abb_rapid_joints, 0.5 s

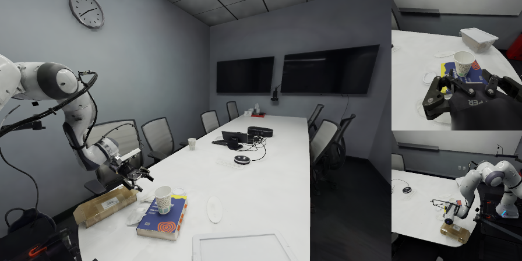R joints 27 47 0 -108 -66 108 -27, 548 53 172, 19 -86 -47, -98 -22 0, 88. Camera 99 -537 662, 81 52 -28, 54 -84 -2
MoveAbsJ [27.1,47.4,-0.2,-107.5,-65.7,108.4,-26.6], vmax, fine, tool0;
g_MoveTo 87.8;

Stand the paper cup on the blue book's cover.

MoveAbsJ [26.5,47.1,0.3,-107.7,-65.8,108.2,-26.8], vmax, fine, tool0;
g_MoveTo 88.2;
